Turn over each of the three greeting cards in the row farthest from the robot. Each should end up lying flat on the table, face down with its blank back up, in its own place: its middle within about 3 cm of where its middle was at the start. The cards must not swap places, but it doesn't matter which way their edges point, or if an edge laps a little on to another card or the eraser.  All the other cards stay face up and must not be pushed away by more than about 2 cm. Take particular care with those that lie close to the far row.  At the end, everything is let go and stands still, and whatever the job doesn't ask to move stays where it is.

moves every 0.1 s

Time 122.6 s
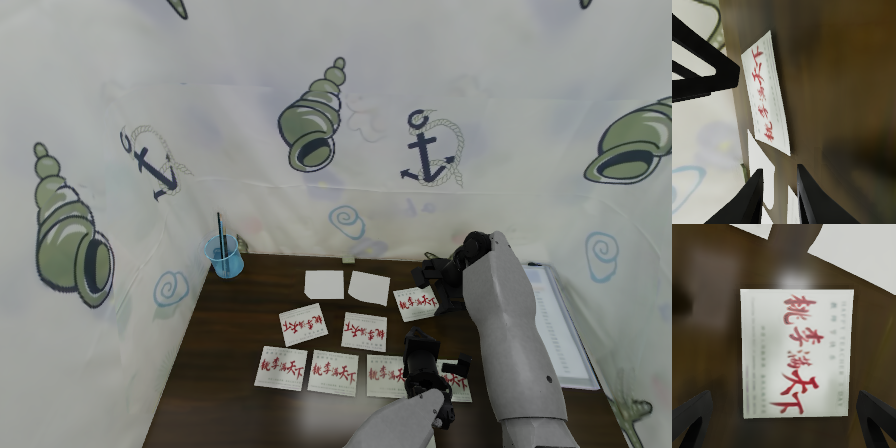C549 R558692353466594498481495598090e567646247 L547694332511550586493587451021e458653217 E500549

R500512504
R500514505501500501500e515501502
R500510504e519501501
R505508503
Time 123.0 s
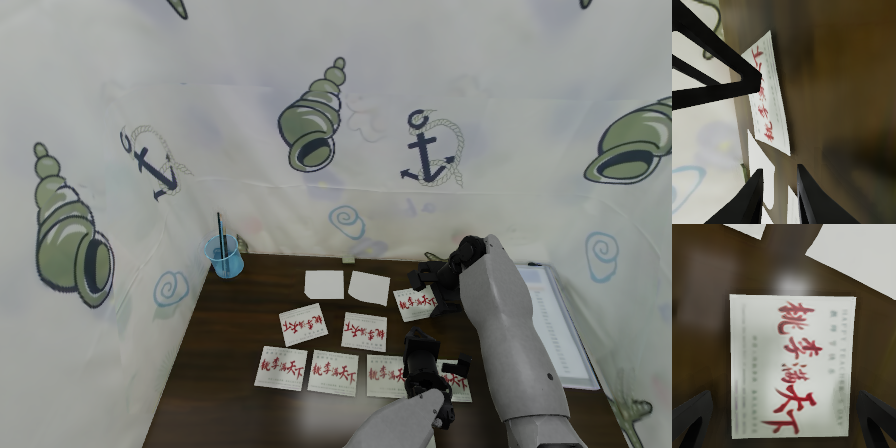C549 R557696354465594498480494598090e570646247 L547694332511550586493587451021e458653217 E500549

R506508503
R502508503
R500509502e513500501
R500507501e516501500
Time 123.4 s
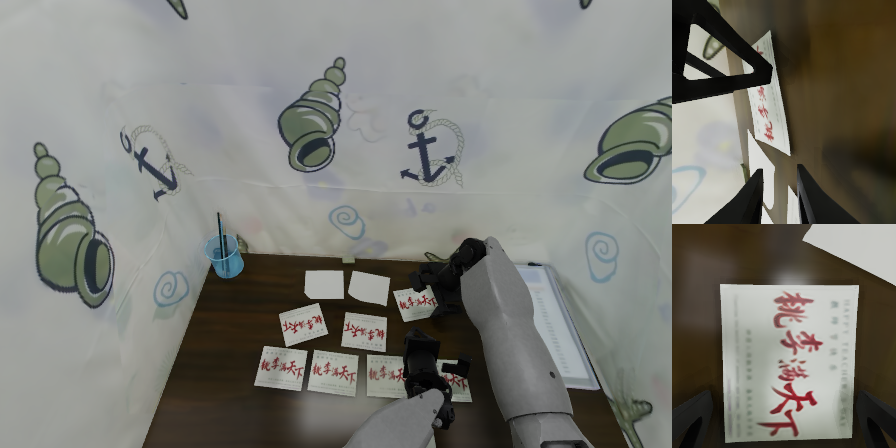C549 R557699355465594498480494598090e572646248 L547694332511550586493587451021e458653217 E500549

R505504500
R506501501
R502500502
hold
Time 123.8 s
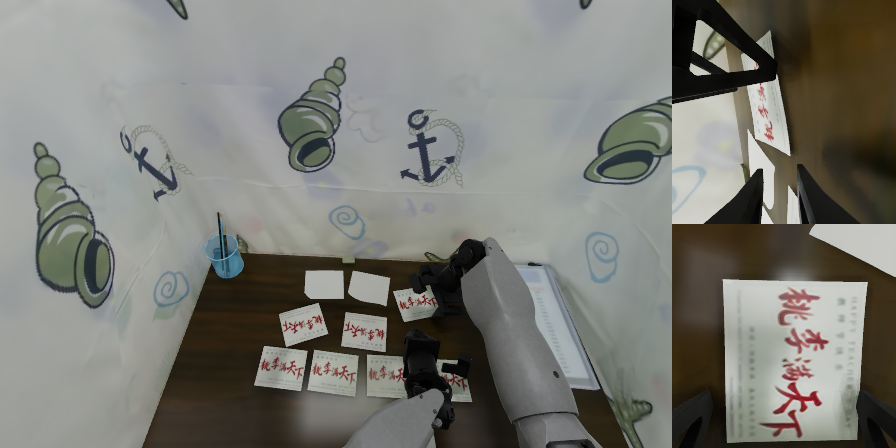C549 R558699355466594498480495598090e575646248 L547694332511550586493587451021e458653217 E500549

hold
hold
hold
R500504502
R499507503
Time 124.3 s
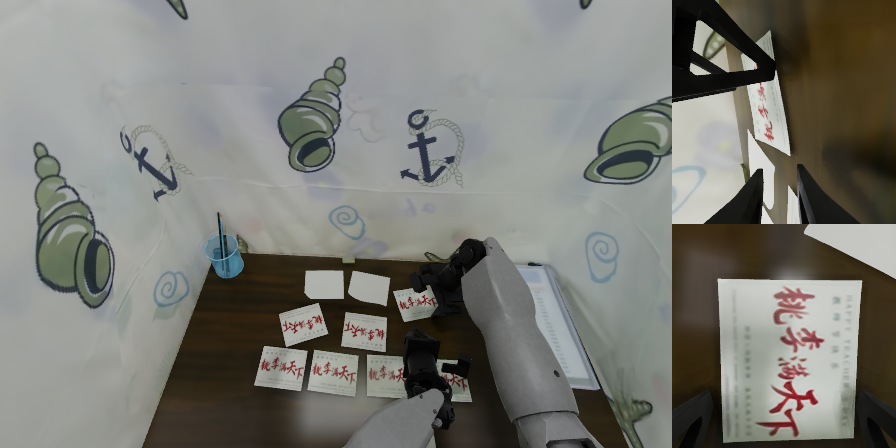C549 R558700356465594499481494598090e575646248 L547694332511550586493587451021e458653217 E500549

R500508502
R500507501
R499505501e511500502
R499505503e512499503
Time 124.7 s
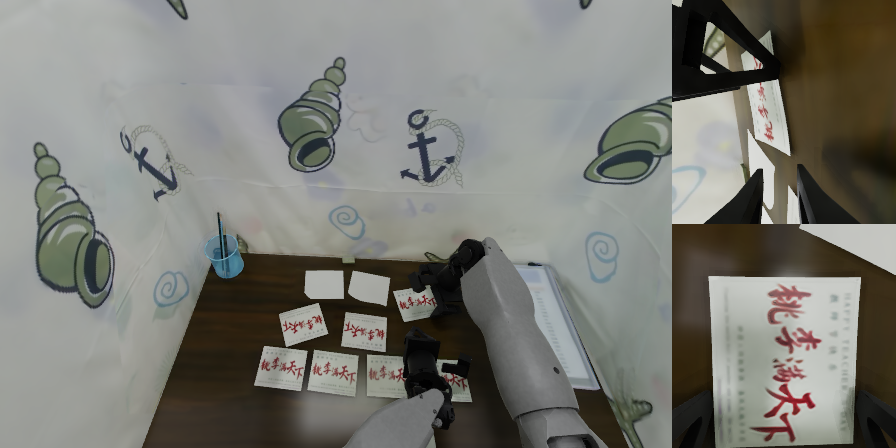C549 R558701356465594498481494598090e576645249 L547694332511550586493587451021e458653217 E500549

R502505504
R501504504
R500502505
R499501505
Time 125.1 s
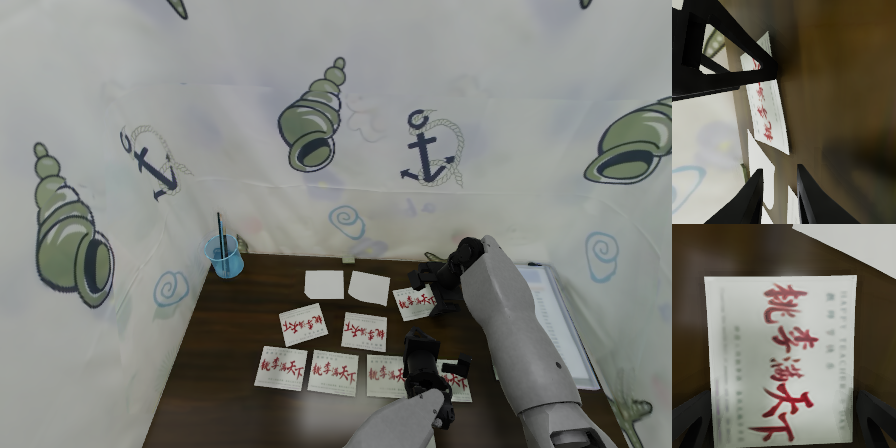C549 R558701358465594498481495598090e578644250 L547694332511550586493587451021e458653217 E500549

R500502503e507500502
R500502501e508500501
R502502500
R502502499
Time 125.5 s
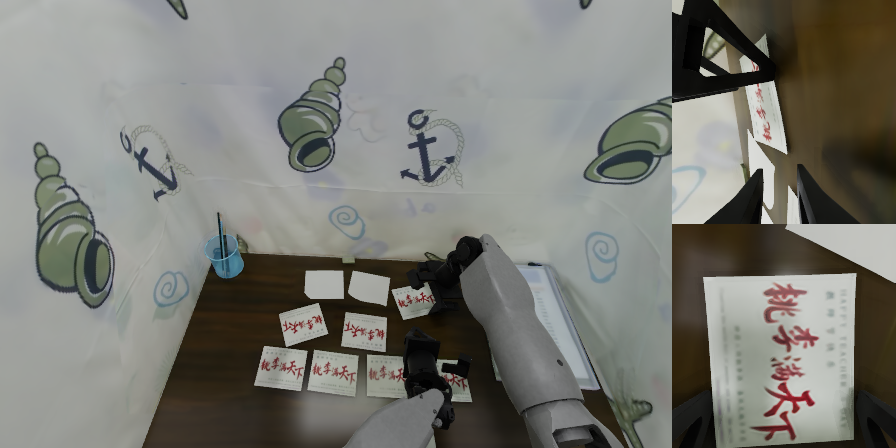C549 R558701358465594499480494598090e580644251 L547694332511550586493587451021e458653217 E500549

R500502499
R500503499
R500502500
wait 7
R500504500498500500500
R500506500497500499500
R501508500496500499500
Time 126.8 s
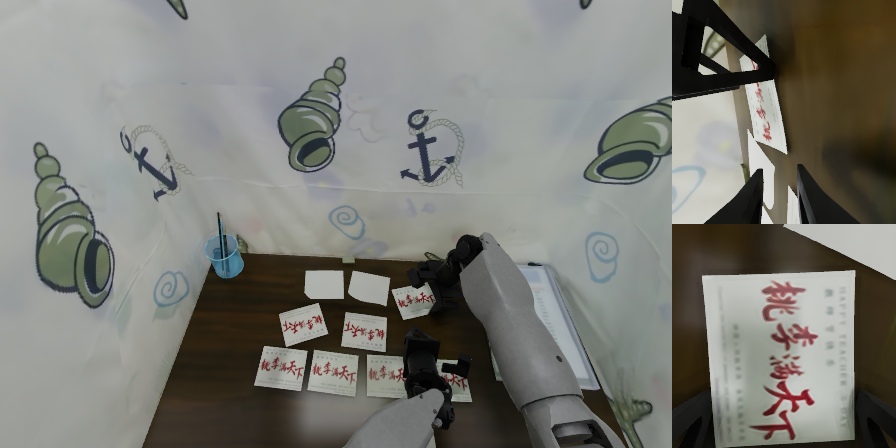C549 R558701359465594496481497598090e580643253 L547694332511550586493587451021e458653217 E500549

R501507501496500499500
R501506502497500498500e508497508
R501505502498500498500e510497507
R502504502498501499500
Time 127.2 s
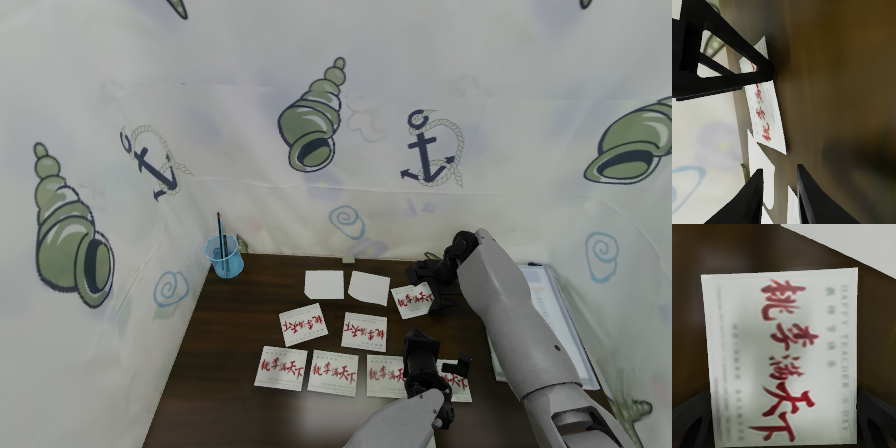C549 R558702359466594492481501598090e581641256 L547694332511550586493587451021e458653217 E500549

R502504500497501499500
R501502500497500499500
R501501500497500499500
R501500500496500499492e510496508
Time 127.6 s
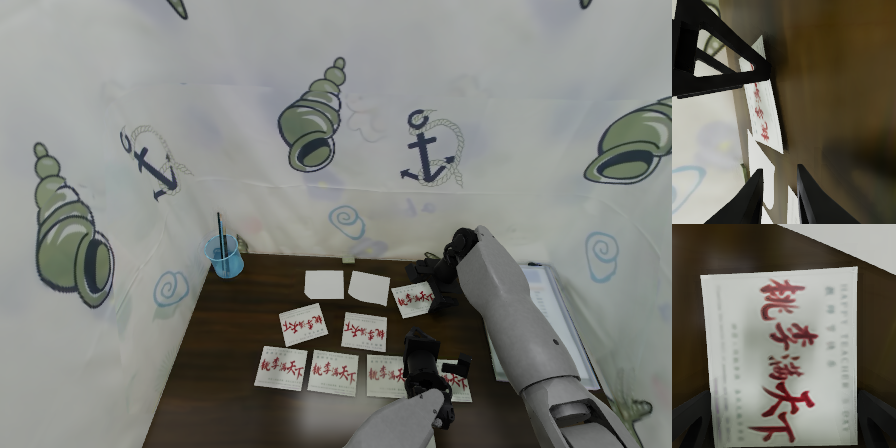C549 R558701360466594489482505598090e581640258 L547694332511550586493587450021e458653217 E500549

R501499500496500499492e512495509
R503499499494499498493
R503498499492500498493
R502496500491500498493
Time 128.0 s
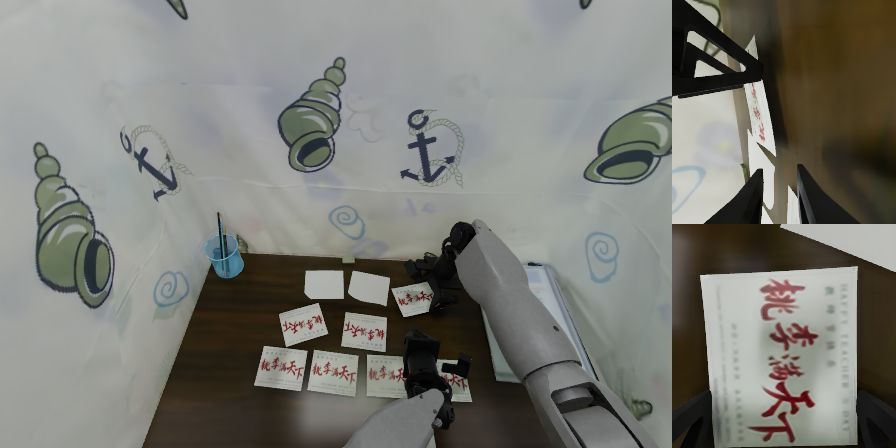C549 R558700359468593480482514597089e584637263 L547694332511550586493587450021e458653217 E500549

R500496501492500498490e505489518
R498497502495499498490e506493512
R500499501498500499504
R502501499
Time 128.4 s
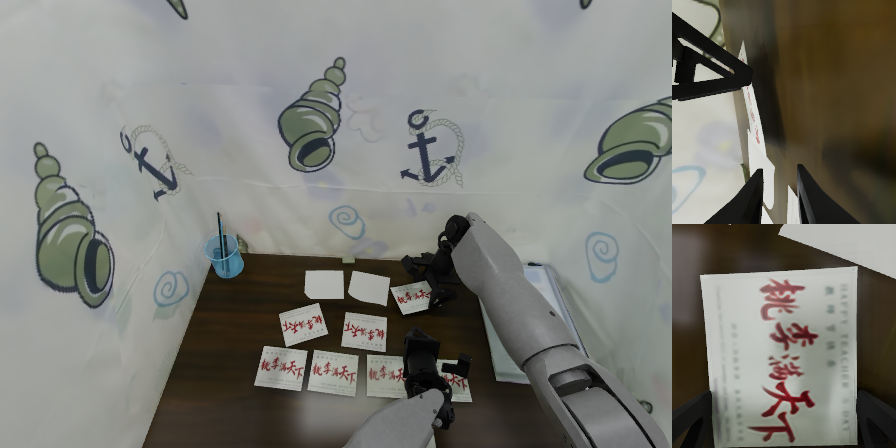C549 R557699360470592475482520596089e585635267 L547694332511550586493587450021e458653217 E500549

R500502498500500500490
R500502498
R500501499500499500504
hold
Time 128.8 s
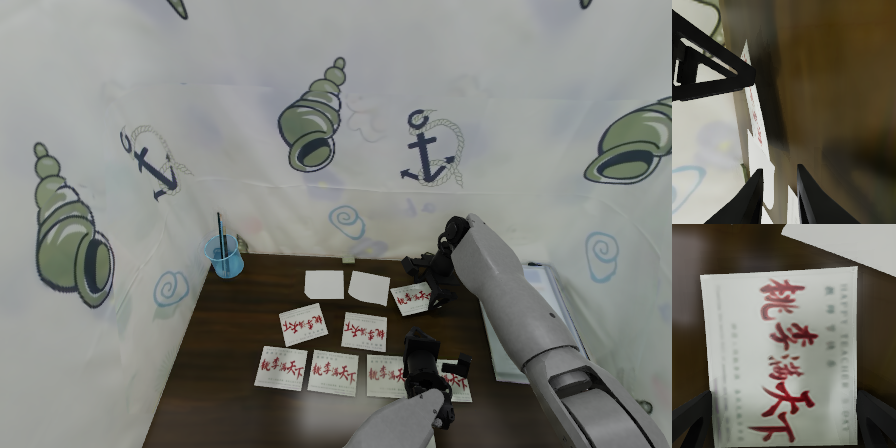C549 R557700359470592475482520596089e585635266 L547694332511550586493587450021e458653217 E500549

hold
R500501500500500500490
L500504509
R500501500500500500504 L500507517
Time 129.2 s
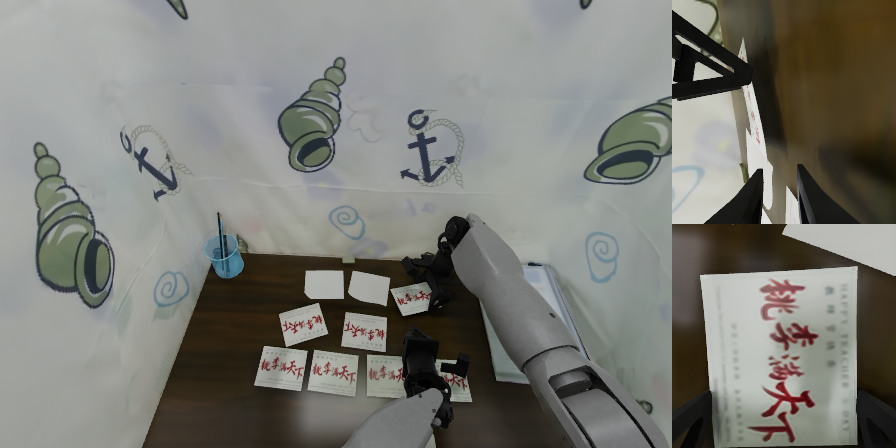C549 R557700359470592475481520596089e585635266 L546695334510550586493586450021e459653218 E500549

L499509524e522501499
Re511497502 L502505525e527501498
R501501500500500500490e514497503 L507506519
R504501501 L513510512
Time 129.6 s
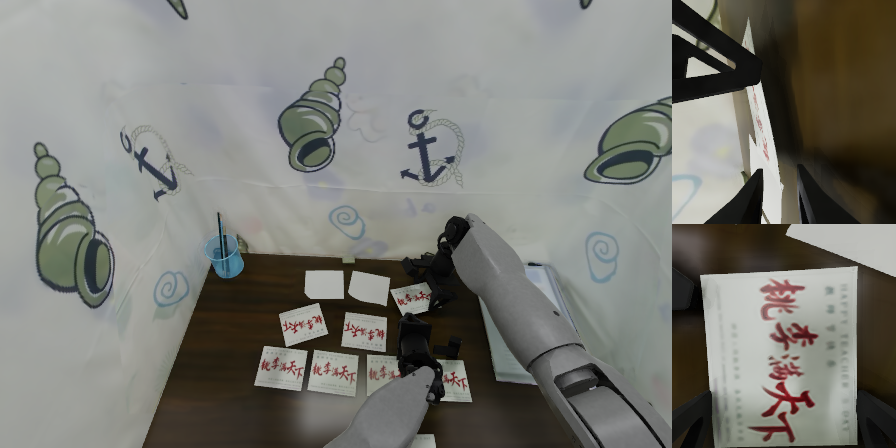C549 R558699359470592475481520596089e588634267 L545698343510550586494587450021e466653219 E500549

R502501502500501500504 L507506517
R498502499 L504499522e516499510
R497501499500500501514e513496503 L502498519e514499507
R498500499e516495503 L505499512
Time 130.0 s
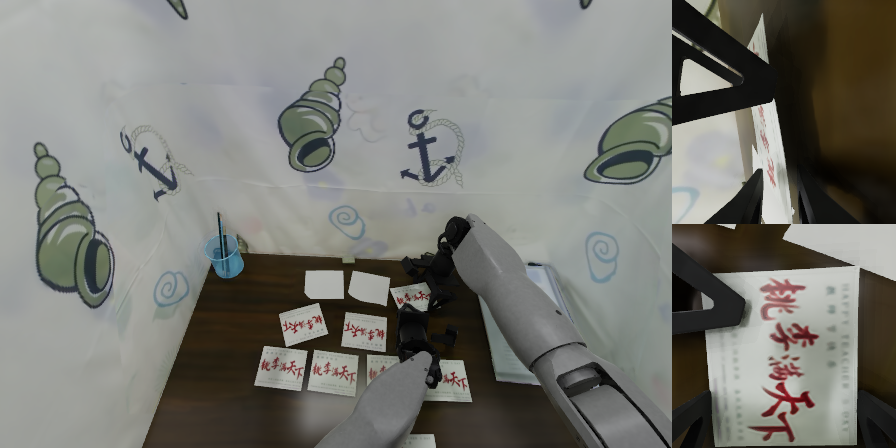C549 R557700359469592475481520596090e589633267 L545699350509550586494587450021e470652223 E500549

R505498501 L507495503500501499492
R504498501 L504489502500501499492
L502485502500500499490
R498499499e511496503 L502482504
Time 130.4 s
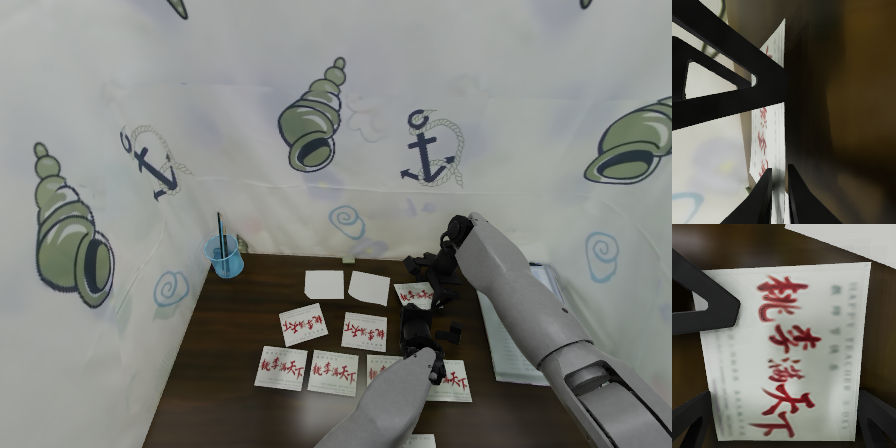C549 R558699359470592475482520596090e592632267 L547696351510552585495586449009e471652224 E500549

R497499499e514494504 L501483505501501500490
R501499500 L503481507502501500492
R504488500503500500500 L503488504e504501500
R503478498506500501500 L502496500e505501496
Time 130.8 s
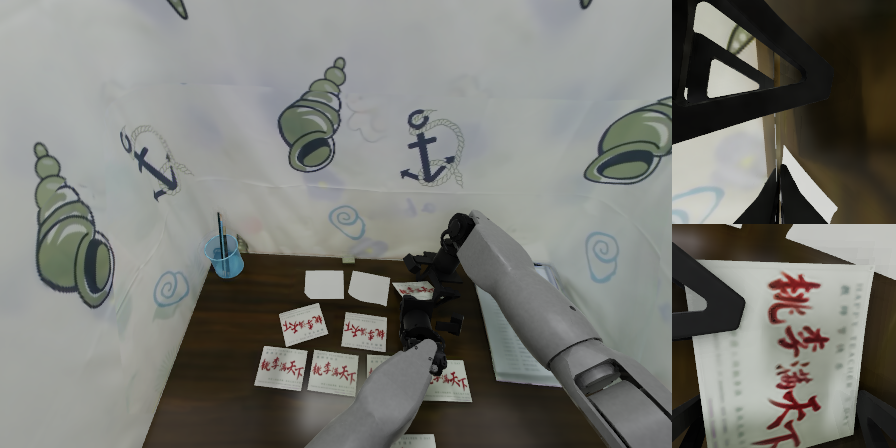C549 R558695359470593478481517597090e597631267 L546690353509550586494587451001e470652225 E500549

R511471498509500502500e538498484 L503497497
R520472497510500503500e544495482 L503496498
R529473500510501501500 L502493500
R534483497511502500500 L497494499502505500499
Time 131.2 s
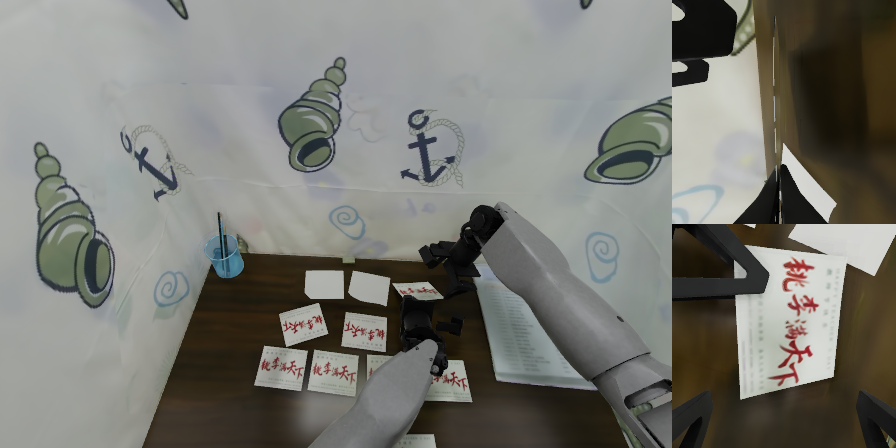C549 R565683360468594492482502598090e610630260 L547688353511550586495586450001e469652224 E500549

R534493494512503500500 L493494497504509499499
R531501489510502500500e536497471 L489497497504510500499
R533506488509502500500e535496471 L485502495502509500499
R532506491509502499500 L489500496502509500499
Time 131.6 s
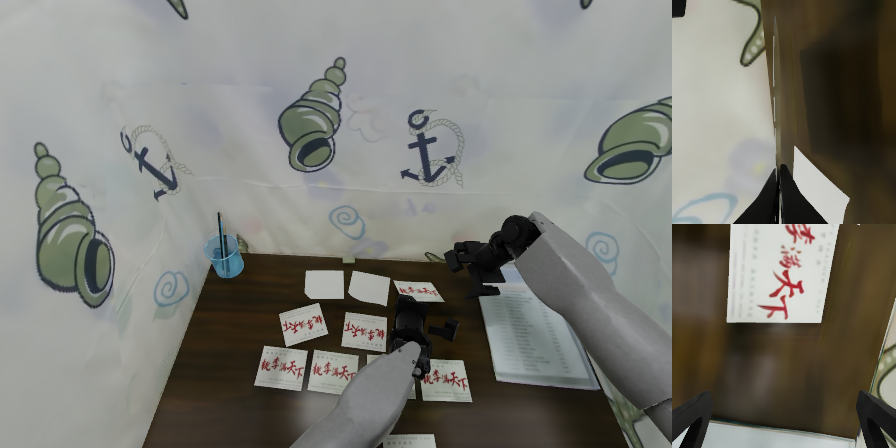C549 R578681359468594508485486598090e622629250 L545686351523546586489589455001e461653223 E500549

R527505491508502499500 L491497497503507499499
R521506491506502500500 L493498498502506500499
R512506493503501500500 L496500497501504500499
R503505495 L494498497502507499499
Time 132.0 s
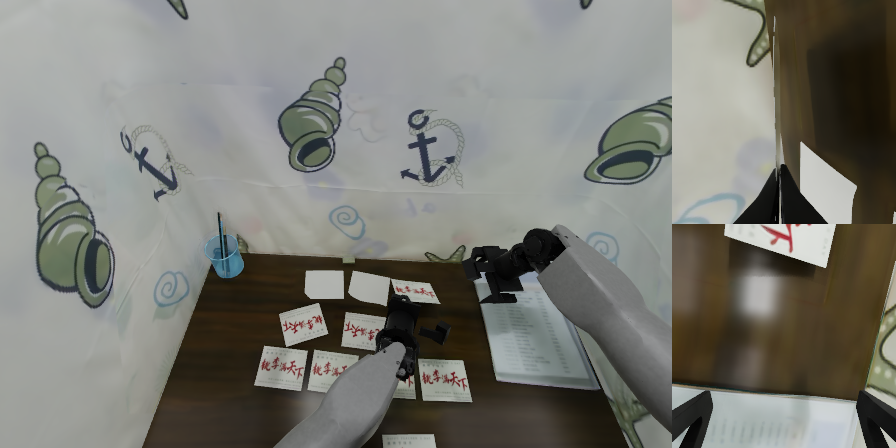C549 R586682357470594516488479597090e627628243 L542685351530544585487590458001e455653223 E500549

R498503498 L492497496503509499499
R496501499 L488498496503509500499
R496501499 L490502498502505500499
R496502499 L494500497502505500499
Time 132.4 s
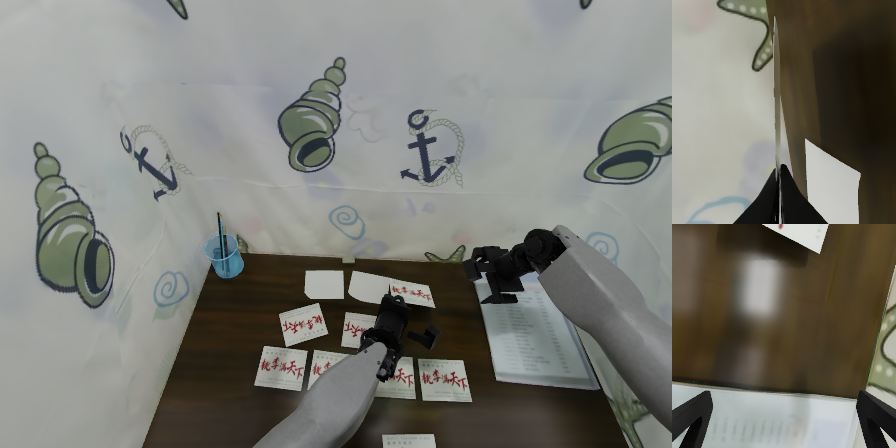C549 R586682357470594516488479597090e628628243 L538684350538541583483591463001e447652222 E500549

R496503498 L496498496502506499499
R498501500 L495497497502507499499
R498502499 L492499497502507500499
L493500497502505500499
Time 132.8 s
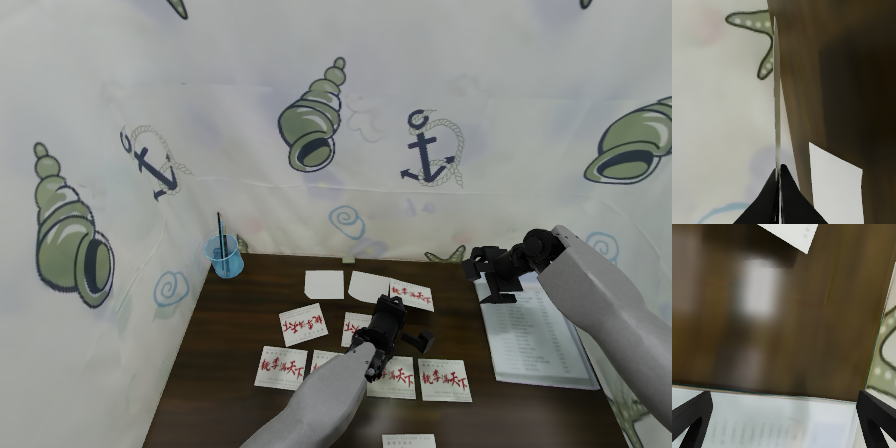C549 R586682357469594516488479597090e628628243 L537683349546538580481592467001e443651222 E500549

L496499498e496501497
hold
L503500499
L504500498
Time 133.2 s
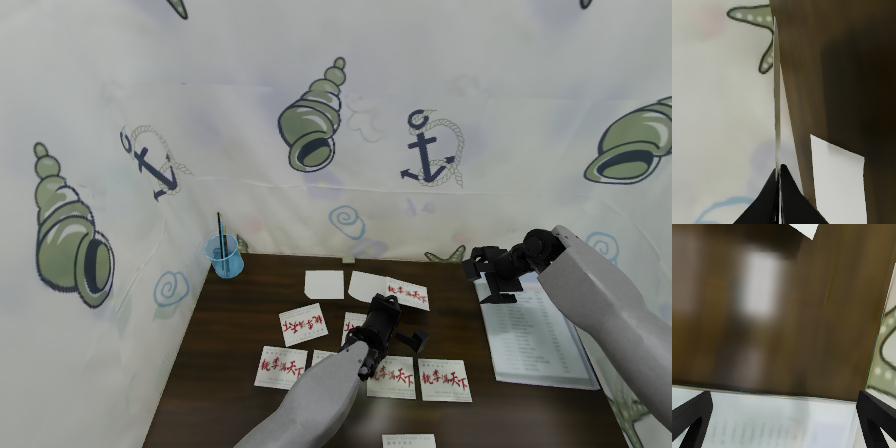C549 R586682357469594516488479597090e628628243 L535683350546537580482593468001e441651222 E500549

L503500498
L502501499
L502501499
hold
hold
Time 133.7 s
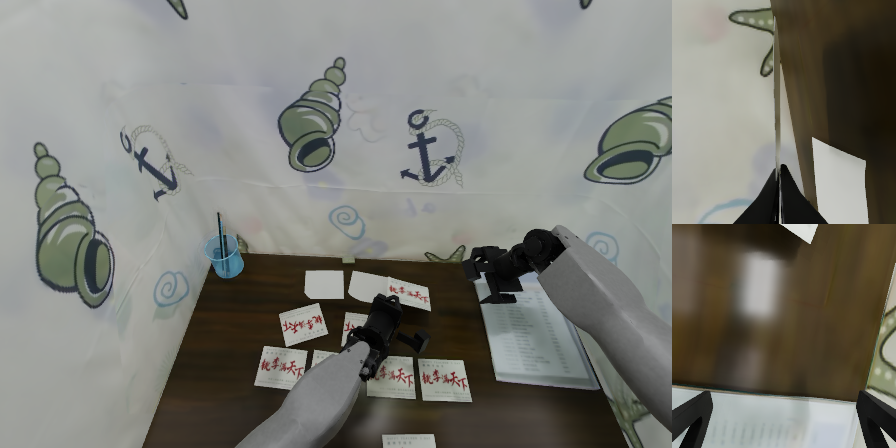C549 R586682357469594516488479597090e628628243 L536682349547537580481593468001e442651222 E500549

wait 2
Le500501500
L501502499499500499499e500501500
L503502499497500496499e501501500
L505501498496500494499e501502500
L506501498495499492499e502502500
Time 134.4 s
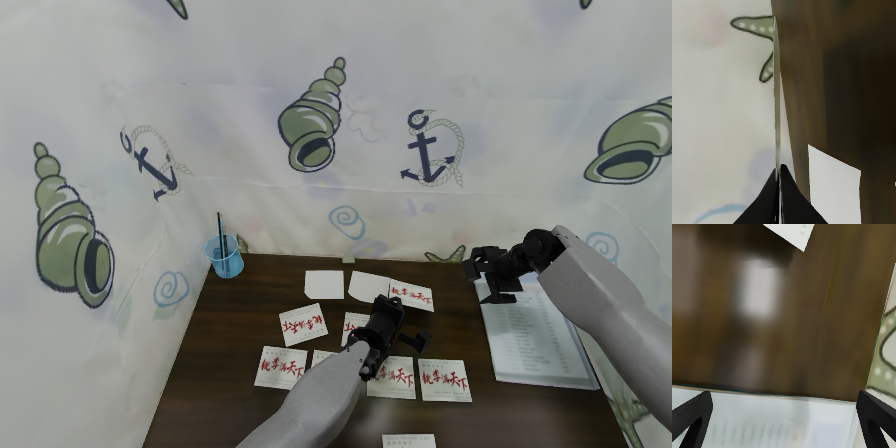C549 R586682357469594516488479597090e628628243 L538683348549538579486592464001e442651222 E500549

L507500498495499491499e502502500
L508500498494499489499e503502500
L509500497493499487499e503502500
L510499497492498485499e504502499
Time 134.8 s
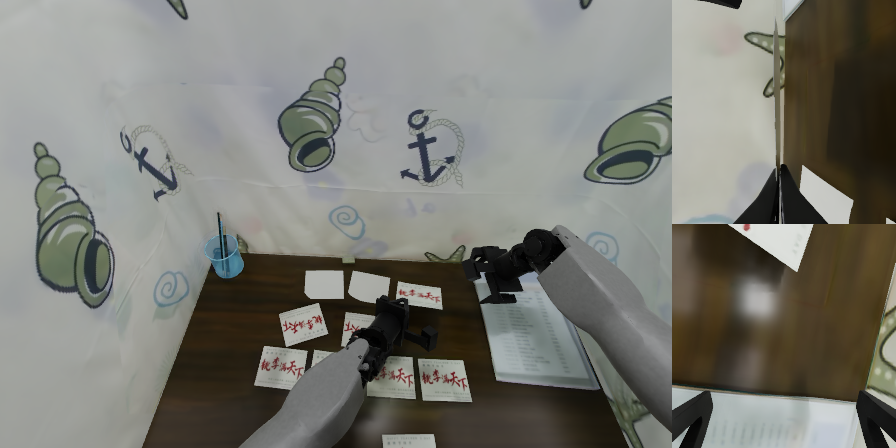C549 R586682357469594516488479597090e628628243 L542681347555536576502590456001e443651222 E500549

L509500497491498485499e504502499
L510499497490497484499e505502499
L509497499489497482499e505502500
L509495500489496481499e505502500
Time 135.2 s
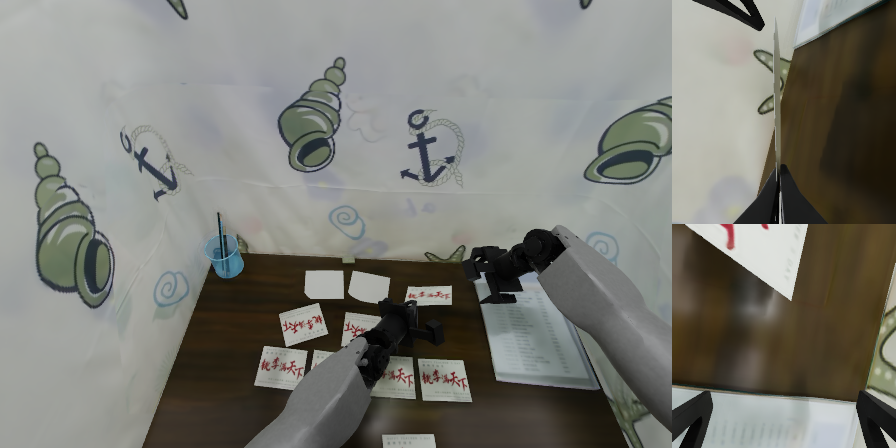C549 R586682357469594516488479597090e628628243 L546680345560532573525579444001e445652221 E500549

L508495501489495480499e505502500
L509495500488495479499e506502499
L508495501487495478499e506502499
L507494502487494478499e506502499
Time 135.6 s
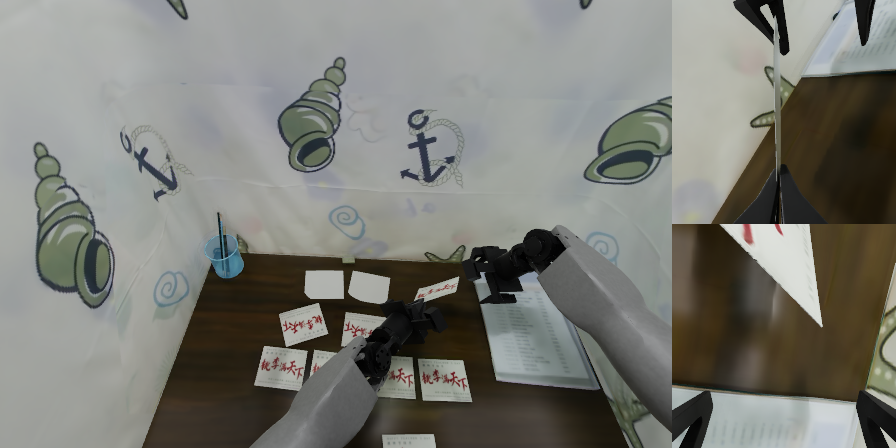C549 R586682357469594516488479597090e628628243 L550676345565526572550557435001e447652221 E500549

L505494504487493478499e506502500
L504494504486493478499e506502499
L502495505485493477499e507502499
L501495506485492477499e507502499
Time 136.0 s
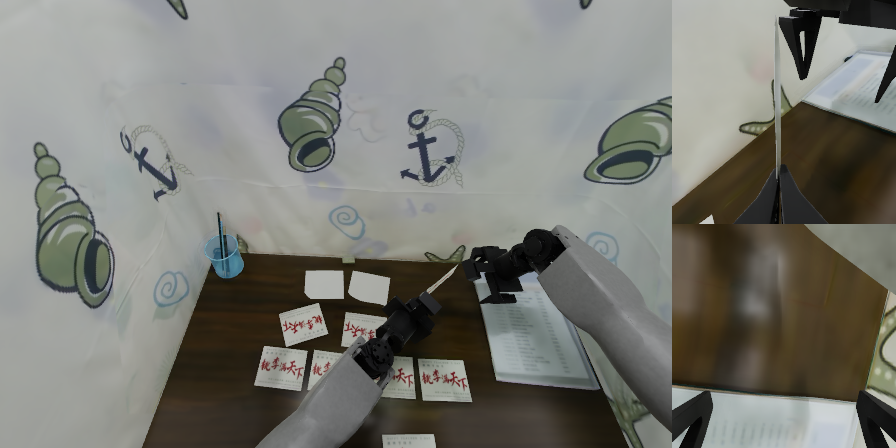C549 R586682357469594516488479597090e628628243 L552673346565520573570523432001e450652221 E500549

L500497507485491477499e507502499
L500499506484491477499e507502499
L498501506483491478499e507502499
L497502507483490479499e506502499
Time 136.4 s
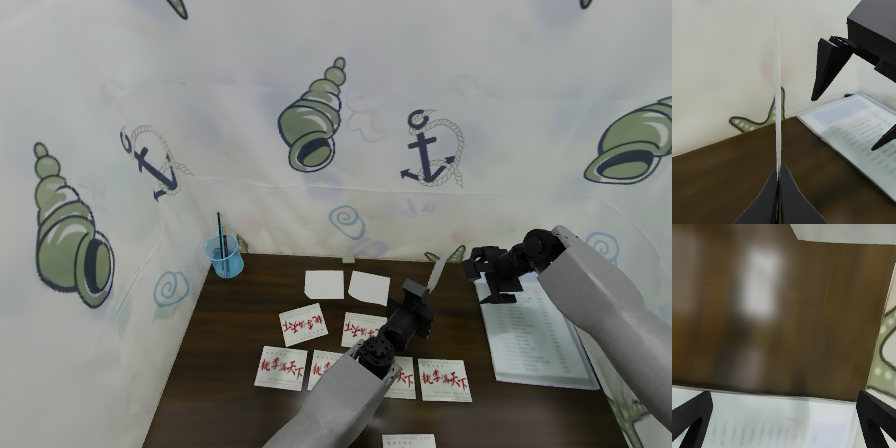C549 R586682357469594516488479597090e628628243 L553672348561517577579484441001e452653221 E500549

L496503507483490479499e506502500
L497505506483491479499e507502500
L497507505483491479499e507502500
L497510505482491480499e507502500
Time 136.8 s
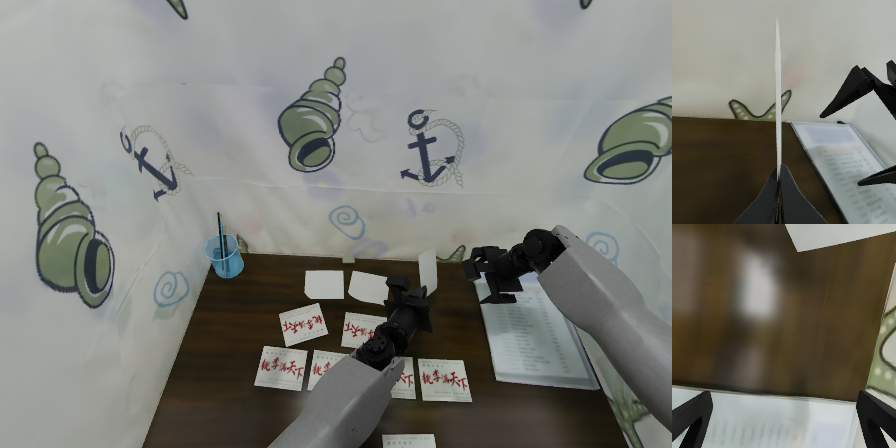C549 R586682357469594516488479597090e628628243 L552673350556519580575447460001e455653220 E500549

L498511503482491481499e507502500
L498511503483491482499e507502500
L500511501483492483499e506502500
L500513500483493484499e506502500
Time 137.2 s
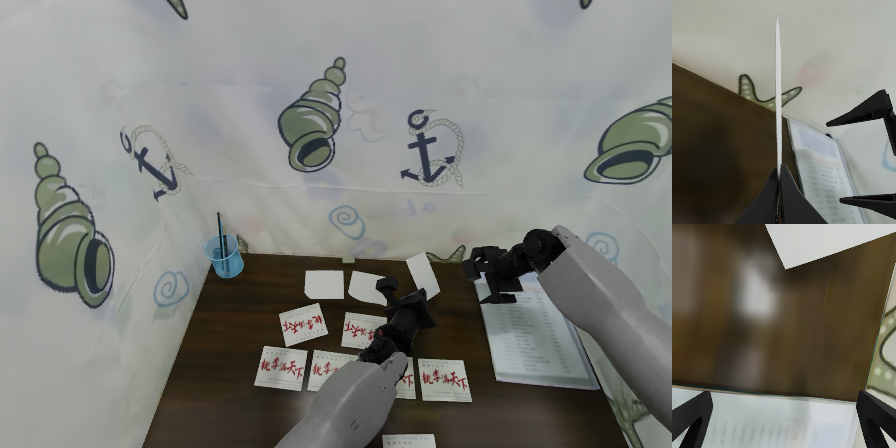C549 R586682357469594516488479597090e628628243 L552677350553525581562423484001e457653220 E500549

L500513500483493485499e506501500
L501513499484494485499e505501500
L503511498485495486499e505501500
L502511497486495488499e505501499
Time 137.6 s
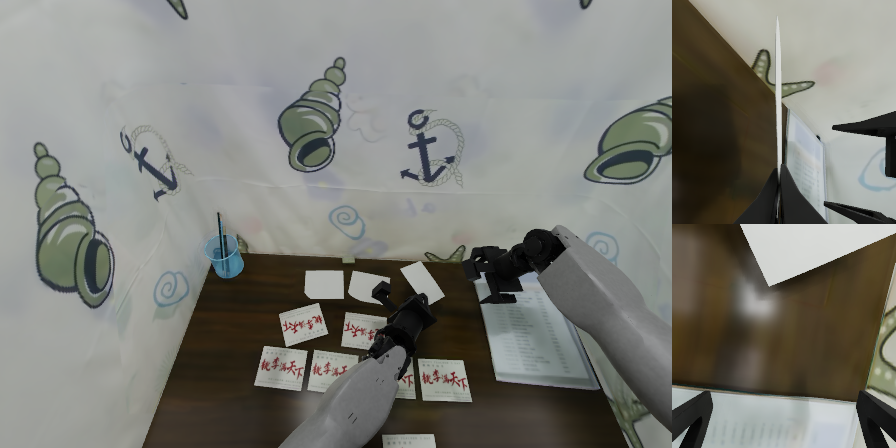C549 R586682357469594516488479597090e628628243 L553681349552533579545411507001e459653220 E500549

L502511497487495489499e505501499
L503510497488496489499e504501500
L503510497489496491499e503501500
L502508497491497493499e503501500
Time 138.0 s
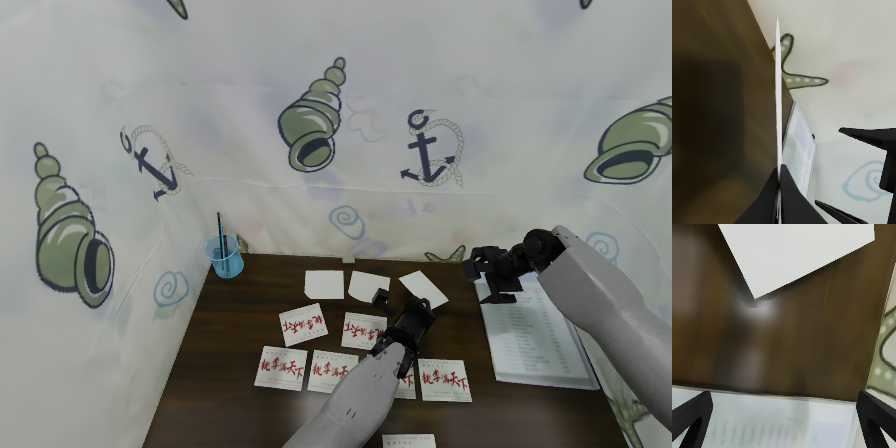C549 R586682357469594516488479597090e628628243 L555684347553538576531408524001e460653220 E500549

L502507498492498494499e502501500
L502506498493498494499e502501500
L500505499495498496499e501501500
L499504500497499498499e501501500
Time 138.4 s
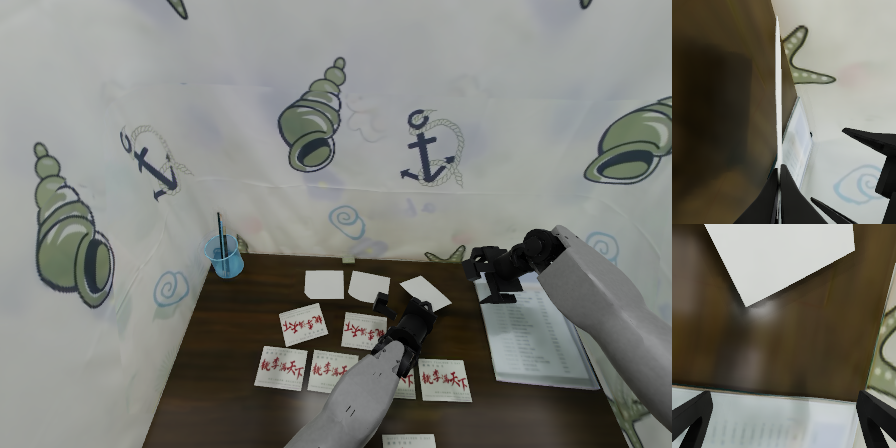C549 R586682357469594516488479597090e628628243 L556685346554540574525409532001e461653220 E500549

L499503501e500501500
L499502501
L499502501
L499502501
L499502501
L499502501
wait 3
L501502502499493501499
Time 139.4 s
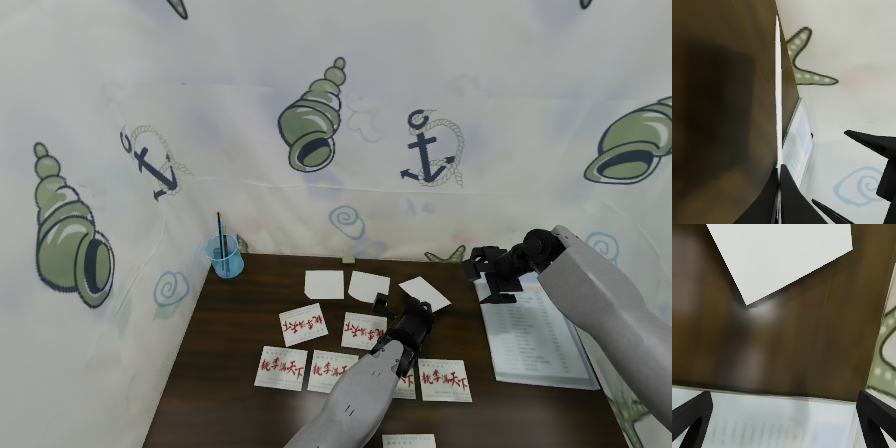C549 R586682357469594516488479597090e628628243 L555686347552541574524409534001e462653219 E500549

L501503503498486501499
L505502503497483501499
Re500501500 L509502498497490500499e512501501
L507502499498490500499
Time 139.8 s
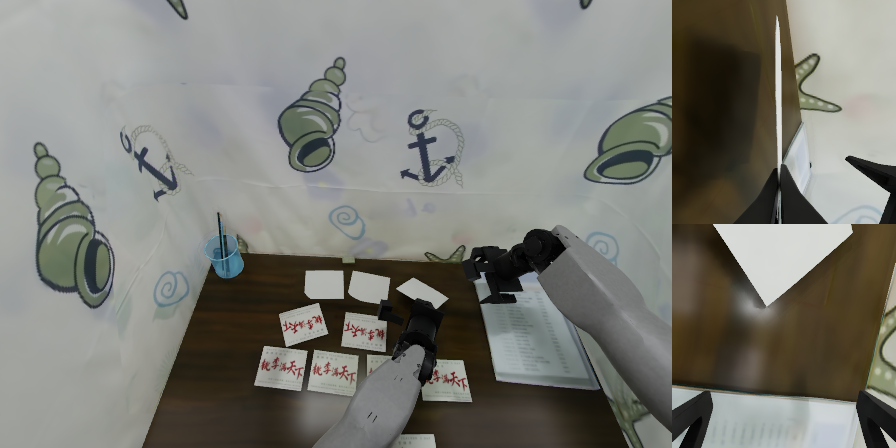C549 R586682357469594516488479597090e628628243 L557686347538545581517411541001e469653218 E500549

Re500501500 L500502502500494501499e498501508
Re500501500 L494502505500496501499e491501511
L500500504499493501499
Re500502500 L497501505499493502499e500500509
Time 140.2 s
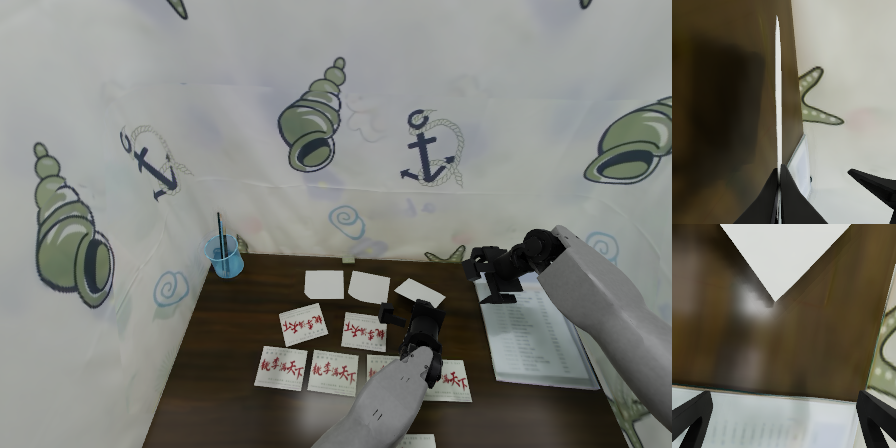C549 R586682357469594516488479597090e628628243 L555687349529547584515412544001e469653221 E500549

L502501504498490501499
Re500501500 L506500500499494500499e502500510
L502500504499489501499
Re500502500 L503499503500494501499e503500510
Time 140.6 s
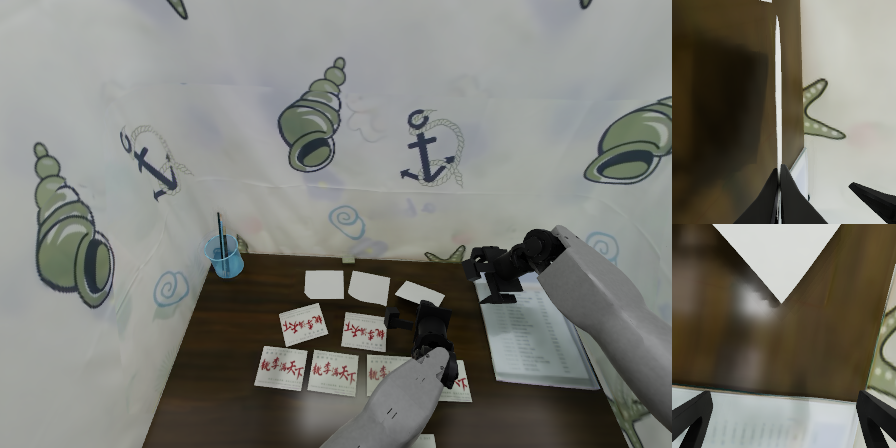C549 R586682357469594516488479597090e628628243 L556688349518549585510413548001e471652223 E500549

Re500501500 L499500504500497500499e495500511
L503500503499494500499
L496506505500493502499
Re500501500 L500505502500496501499e505500504
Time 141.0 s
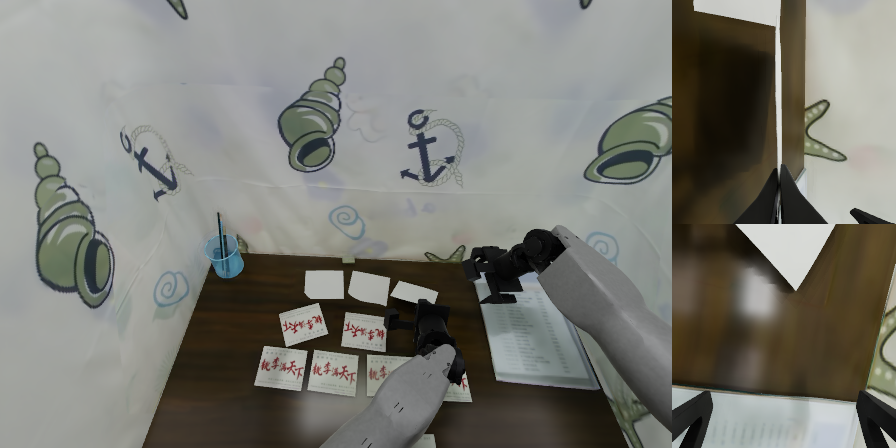C549 R586682357469594516488479597090e628628243 L555689350511550586507414550001e473651226 E500549

L505506499
L502505500
L499507501
L499504501500500500514
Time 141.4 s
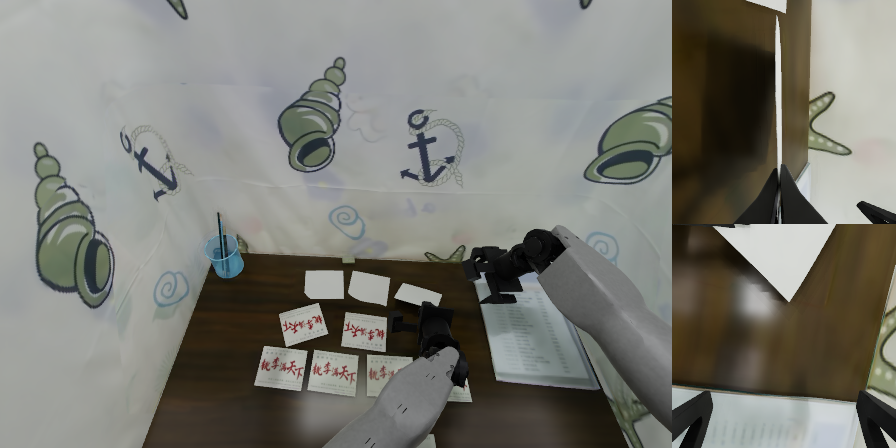C549 R586682357469594516488479597090e628628243 L557690349512550586507413550002e474651226 E500549

L499503501500500500511
Re500502500 L499502501500500500517e498501501
L499507499500500500508e500502499
L499512498500501500505
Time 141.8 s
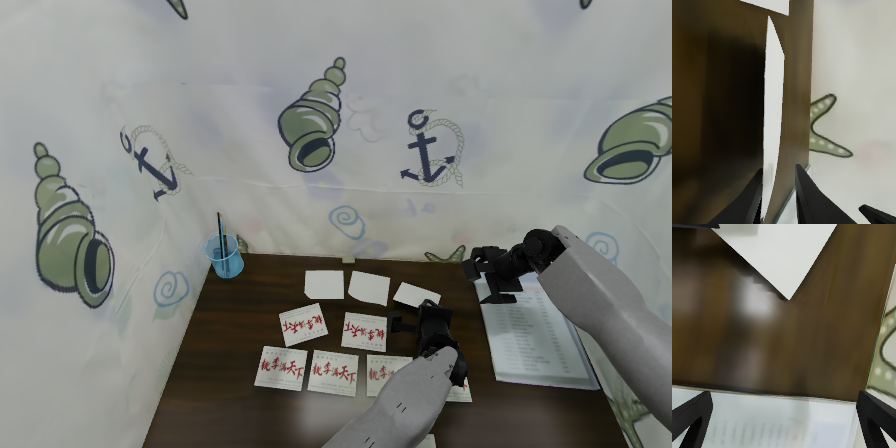C549 R586682357469594516488479597090e628628243 L557692350512550586507413550019e474651226 E500549

Re500502500 L499510498e497502501
L498514495
Re500502500 L499509497e495502502
L498516494
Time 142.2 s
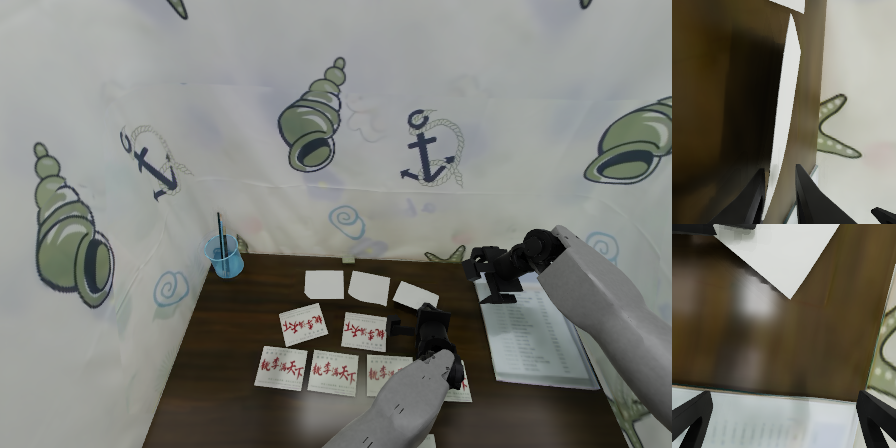C549 R586682357469594516488479597090e628628243 L557695348513550585506414550019e473651226 E500549

L498512490
Re500501500 L498507492e495502497
L497505489
Re500501500 L498502492e492502499
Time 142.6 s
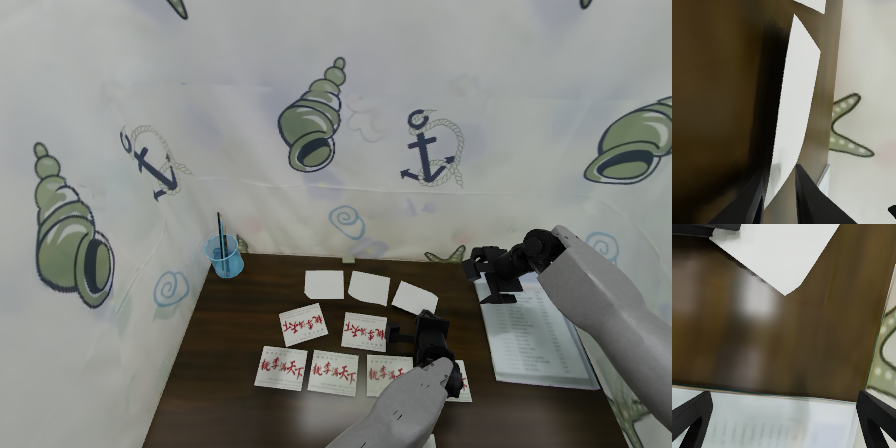C549 R586682357469594516488479597090e628628243 L556698346512551585507414550019e471652225 E500549

L498500489
L498500485
L496485478501502500500
L496474469501505501500
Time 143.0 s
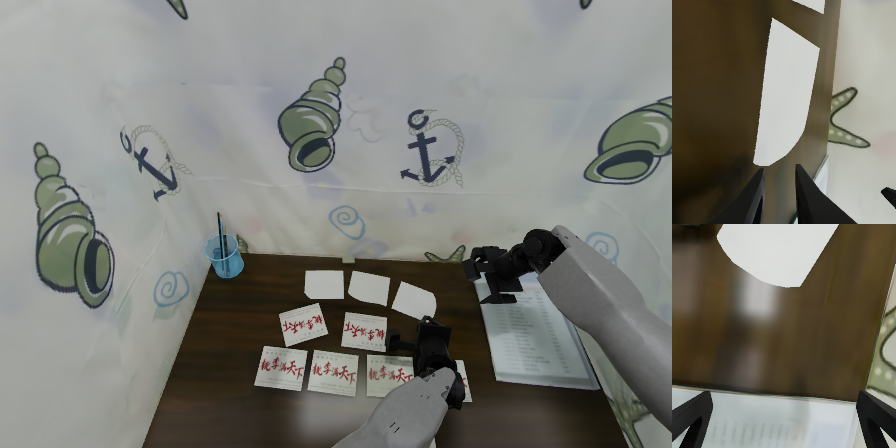C549 R586682357469594516488479597090e628628243 L556694339514551585507414550019e467652222 E500549

L495463471501510501500e467504482
L493460477501512500500e467503485
L494474488501507500500
L496492495
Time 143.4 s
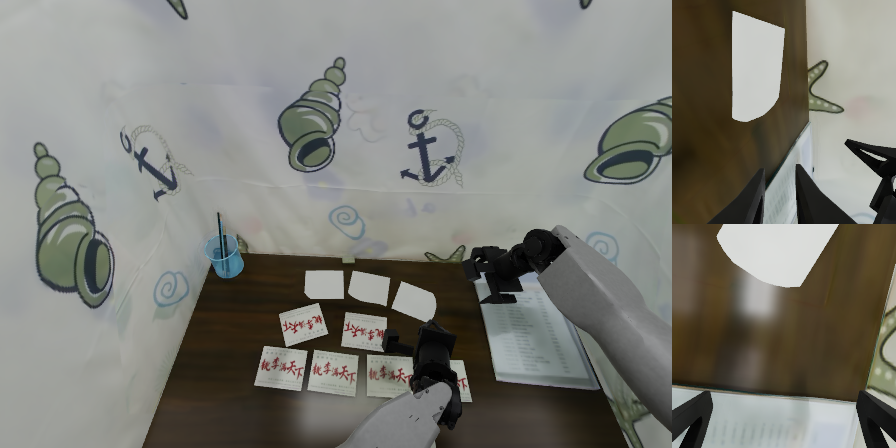C549 R586682357469594516488479597090e628628243 L554682331523551583513414549019e457653218 E500549

L499503499
hold
hold
hold
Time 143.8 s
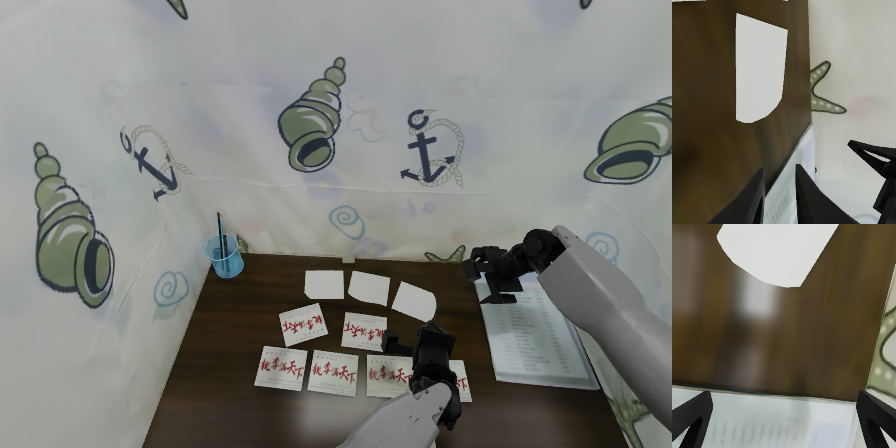C549 R586682357469594516488479597090e628628243 L554682331523551583514414549019e456653218 E500549

hold
hold
hold
hold
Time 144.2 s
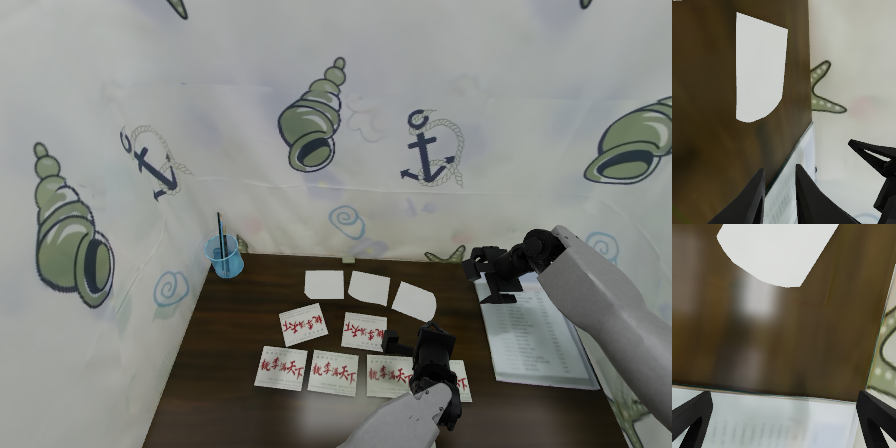C549 R586682357469594516488479597090e628628243 L554682331523551583514414549019e456653218 E500549

hold
hold
hold
hold
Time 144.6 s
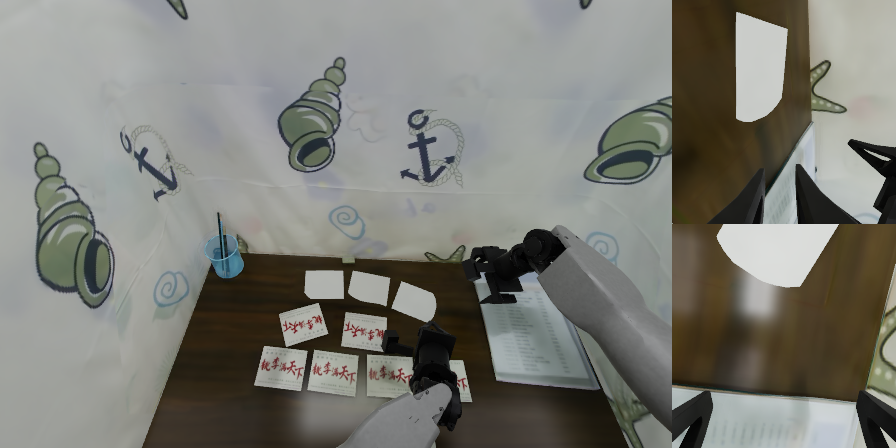C549 R586682357469594516488479597090e628628243 L554682331523551583514414549019e456653218 E500549

done
